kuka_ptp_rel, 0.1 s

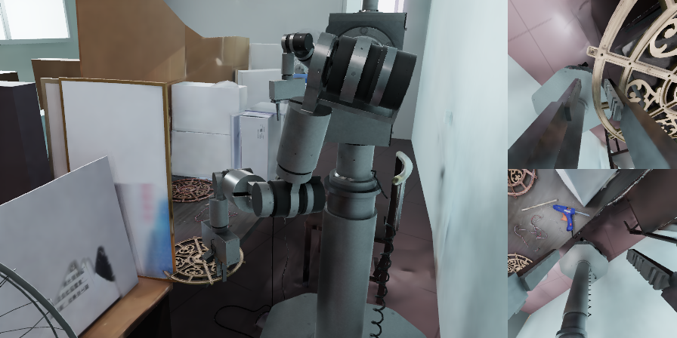R joints 157 -49 36 116 84 -116 -67, 316 -439 364, -2 0 -100, -70 -71 2, 78. L joints -103 -101 145 -61 -4 78 -105, 361 207 23, -1 1 -100, 77 -63 -1, 26. Torso joints 56. Base. Camera -12 1095 704, 28 -90 -34, -96 -29 0

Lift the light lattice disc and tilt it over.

L: PTP_REL {A1 -0.07, A2 -0.16, A3 -0.05, A4 0.87, A5 0.00, A6 -0.72, A7 0.00}
L: GRIP(25.1)
